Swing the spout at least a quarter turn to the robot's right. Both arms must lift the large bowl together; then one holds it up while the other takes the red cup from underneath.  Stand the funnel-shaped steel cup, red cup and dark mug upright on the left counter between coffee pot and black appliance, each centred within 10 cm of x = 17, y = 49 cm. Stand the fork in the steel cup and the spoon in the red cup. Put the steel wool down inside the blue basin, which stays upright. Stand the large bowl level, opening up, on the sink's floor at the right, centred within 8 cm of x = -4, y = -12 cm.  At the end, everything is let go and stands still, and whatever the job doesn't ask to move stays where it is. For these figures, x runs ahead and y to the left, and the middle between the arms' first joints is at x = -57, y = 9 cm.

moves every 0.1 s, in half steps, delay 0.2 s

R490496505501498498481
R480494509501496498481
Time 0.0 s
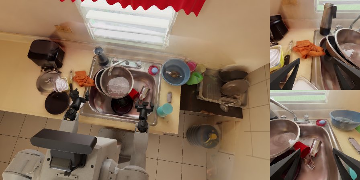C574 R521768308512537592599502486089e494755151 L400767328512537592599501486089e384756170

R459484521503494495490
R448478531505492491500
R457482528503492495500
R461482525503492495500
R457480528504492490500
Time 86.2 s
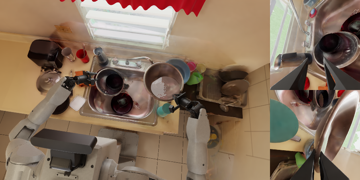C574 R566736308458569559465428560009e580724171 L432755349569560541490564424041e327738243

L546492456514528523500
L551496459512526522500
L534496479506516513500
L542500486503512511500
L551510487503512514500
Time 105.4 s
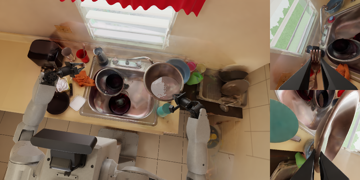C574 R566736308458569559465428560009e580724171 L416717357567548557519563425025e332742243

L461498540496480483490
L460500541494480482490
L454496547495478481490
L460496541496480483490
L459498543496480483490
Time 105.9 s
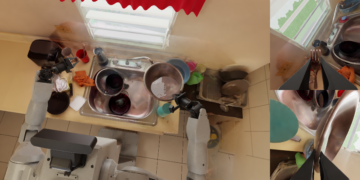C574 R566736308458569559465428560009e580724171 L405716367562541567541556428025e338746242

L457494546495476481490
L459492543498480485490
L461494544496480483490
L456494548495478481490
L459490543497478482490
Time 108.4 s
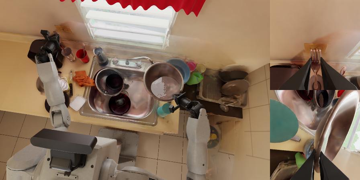C574 R566736308458569559465428560009e580724171 L361721417510528596599501489025e381750269

L503572499
L499550497
L498540499
L500534500
L500530500
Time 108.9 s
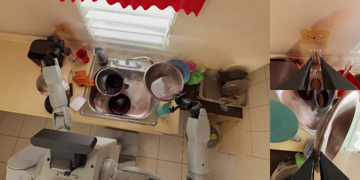C574 R566736308458569559465428560009e580724171 L362737417510530595599500490025e383752265

L501530498
L501528498
L500522500
L500518500
L500516500
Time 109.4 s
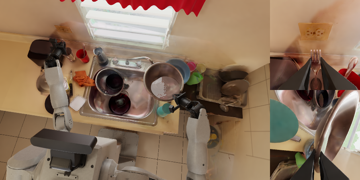C574 R566736308458569559465428560009e580724171 L362742417510529595599500490025e384753264

L500520500
L501520498
L501514498498500499517
L501506498500500500517
L500504500501500498516
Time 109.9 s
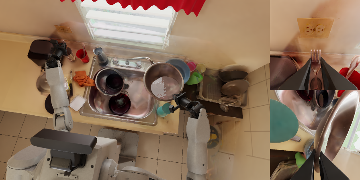C574 R566736308458569559465428560009e580724171 L362745417510529595599500490026e384753263

hold
hold
hold
hold
hold
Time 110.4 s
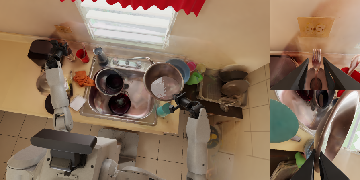C574 R566736308458569559465428560009e580724171 L362746417510529595599500490040e384754263

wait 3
L498494487
L499488476
L500480451499502502500
L501478434
L500484446499504502500
L510496445497508501496
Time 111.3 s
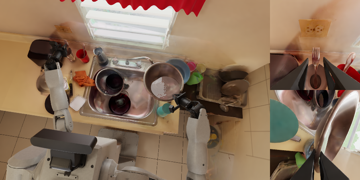C574 R566736308458569559465428560009e580724171 L362743412510529595599500489040e384755259

L523498439497512501500
L526490431499512502500
L530504432496514502500
L540512435496518502500
L546514437495520504500
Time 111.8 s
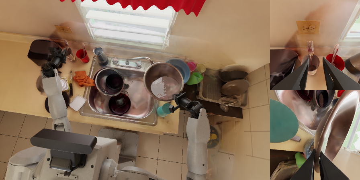C574 R566736308458569559465428560009e580724171 L367740397518530594598500481037e382760247

L532510456498514503500
L530508455498514503500
L538510450496518502500
L550510439496522502500
L533512454496514502500
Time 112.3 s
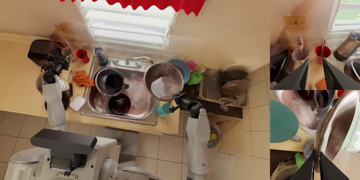C574 R566736308458569559465428560009e580724171 L376743385531533589595500467037e378762236

L530514455496514502500
L539510449496518502500
L550506439498522503500
L533510454498514503500
L533514454496514502500
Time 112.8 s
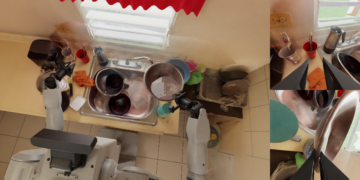C574 R566736308458569559465428560009e580724171 L386745372544535583588500453037e373763226

L540510450496518502500
L550508439498522503500
L533510454498514503500
L530512455496514502500
L541510448496518502500
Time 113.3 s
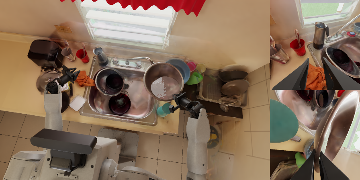C574 R566736308458569559465428560009e580724171 L396747360555538575581500441037e368763217

L550508439498522503500
L533510454498514503500e471492470
L532516456495512504500
L539518451493514503500
L551516444493516503500
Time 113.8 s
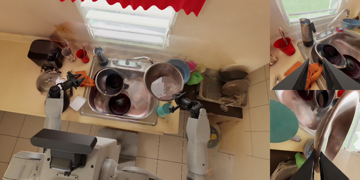C574 R566736308458569559465428560009e580724171 L406750349564540566572499431037e364762210

L535516458493512503500
L534520460492510505500
L541524457491508506500
L551526452490510508500
L539520460492508505500
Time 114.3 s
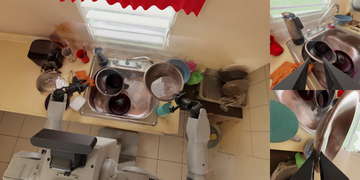C574 R566736308458569559465428560009e580724171 L415754338569545557565497424037e361761205

L534520464492506505500
L538524462489506507500
L551532452486510508500
L539522463491508504500
L533522466492506505500
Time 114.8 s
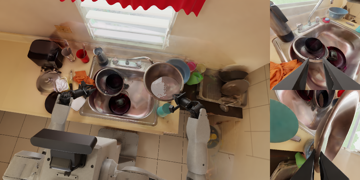C574 R566736308458569559465428560009e580724171 L427760328570553548560493420037e361760202

L539526460491506506500
L552530450489508507500
L538520462491506504500
L532522468491506506500
L539526463490506508500
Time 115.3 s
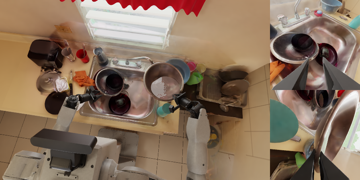C574 R566736308458569559465428560009e580724171 L438767318571559538554488417037e361760199

L553532453487510506500
L536518468492506502500
L527526479492506505500
L533544478490506508500
L542554470486510508500
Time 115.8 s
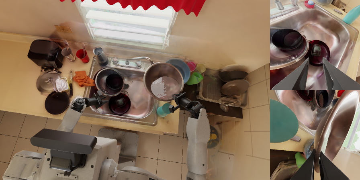C574 R566736308458569559465428560009e580724171 L447773309571565529550483415037e362760199

L533560481487508506500
L524566491489508507500
L519566495489508507500
L513544498492506505500e518506513
L511536502495504504500e520506510
